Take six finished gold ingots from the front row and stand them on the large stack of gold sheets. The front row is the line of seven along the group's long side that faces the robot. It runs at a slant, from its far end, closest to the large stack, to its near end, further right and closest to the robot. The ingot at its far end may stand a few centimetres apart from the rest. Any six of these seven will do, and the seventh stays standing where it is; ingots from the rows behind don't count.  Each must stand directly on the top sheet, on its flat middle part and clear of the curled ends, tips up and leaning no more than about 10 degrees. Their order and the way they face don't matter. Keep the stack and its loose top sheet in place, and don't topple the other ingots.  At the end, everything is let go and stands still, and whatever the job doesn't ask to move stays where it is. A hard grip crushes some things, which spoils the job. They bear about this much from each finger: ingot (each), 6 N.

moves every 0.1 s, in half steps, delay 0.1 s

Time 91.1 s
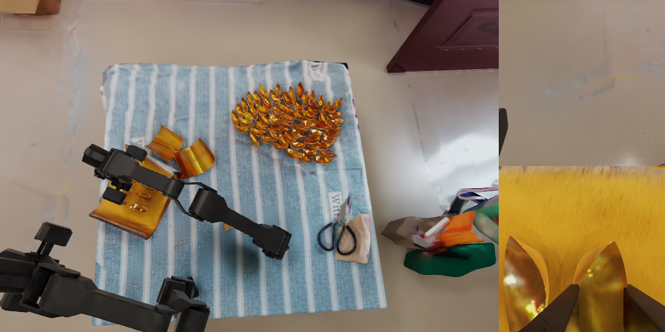C574 R399758315472596509537502593019 L369694252429565527536500593086

R498510500
R500512502
R500510502
R500510500
R502510500
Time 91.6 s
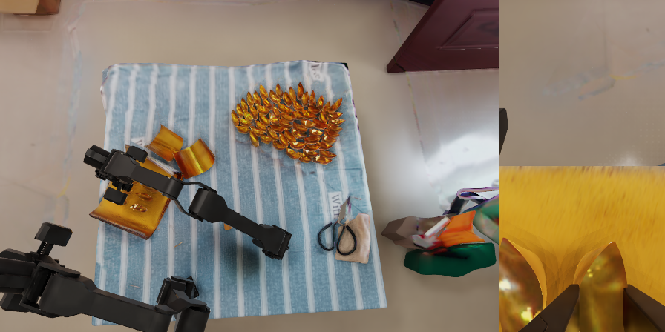C574 R399760315472596509537502593019 L369694252429565527536500593086

R500508500
R500508500
R500508500
R498508500
R500506500500500500511
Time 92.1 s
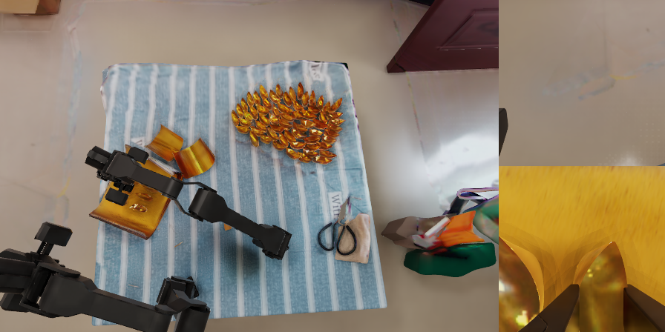C574 R399762315472596509537502593019 L369694252429565527536500593086

R500502500500500500511
R498500500500500500505
hold
hold
hold
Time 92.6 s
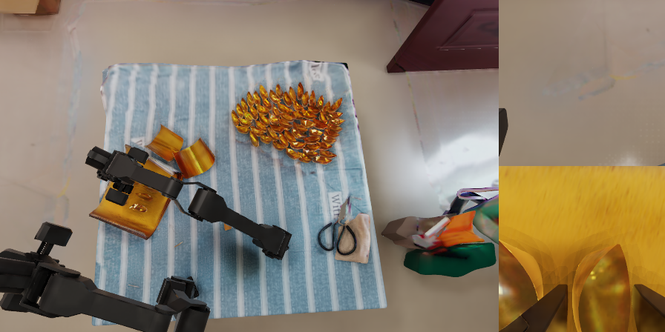C574 R399762315473596509537502593029 L369694252429565527536500593086

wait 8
R500486500
R500476498
R500474500
R502474498
R504472496
